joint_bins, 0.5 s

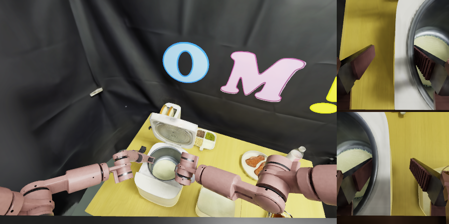R joints -56 118 63 -25 -36 54 92, 439 -104 137, 48 -16 -86, -36 -93 -3, 62. L joints -105 -110 131 -49 25 44 -52, 525 123 134, 47 -18 -87, -36 -93 1, 62. Torso joints 371. Base. Camera 60 -1 975, 70 0 -71, 1 -100 0

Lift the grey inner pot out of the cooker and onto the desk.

128 127 127 125 132 129 125 143 128 127 128 129 128 127 126 141 128 128 128 128
